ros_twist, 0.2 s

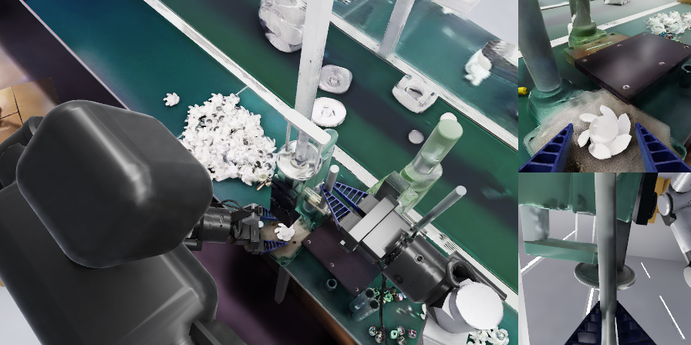R 349 -113 420, 4 100 -3, -99 3 -13, 14. L 346 -38 42, 71 -65 -27, -67 -74 -1, 64. Camera 46 -258 1062, 32 34 -88, 72 -69 0

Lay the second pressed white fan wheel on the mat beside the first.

right_twist: {linear: {x: 0.000, y: 0.000, z: 0.000}, angular: {x: 0.00, y: 0.00, z: 0.00}}
right_gripper: {position: 0.000}
left_twist: {linear: {x: 0.014, y: -0.011, z: -0.006}, angular: {x: 0.00, y: 0.00, z: 0.00}}
left_gripper: {position: 0.064}
